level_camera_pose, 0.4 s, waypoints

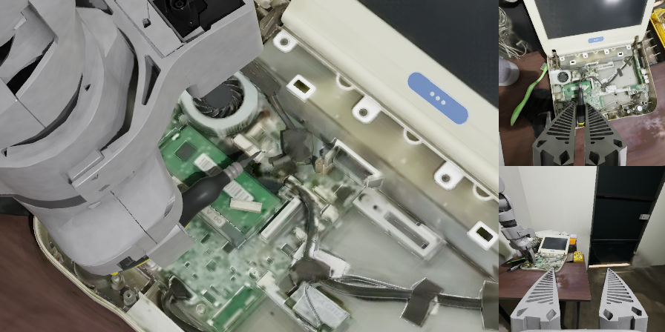R 43 591 -141, 57 34 75, 80 -3 -60, 119. L -54 760 278, 16 98 11, 60 -1 -80, 20. Camera 804, 0 93 38, 100 1 0
R511648215557534575580497440119 L486690319516598511560499420020

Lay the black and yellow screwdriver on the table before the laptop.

L486686319515598511560500420012
